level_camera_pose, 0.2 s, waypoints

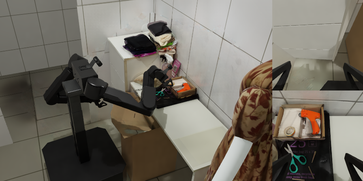R 241 1059 1664, 65 71 26, 38 0 -93, 99. L -294 1443 1941, 73 52 45, 44 15 -88, 100. Base. Camera 1239, 0 56 83, 100 0 0
R560765666565571526538500407099 L426861735573552545544515412100 B500500500

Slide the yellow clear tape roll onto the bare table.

B508506501
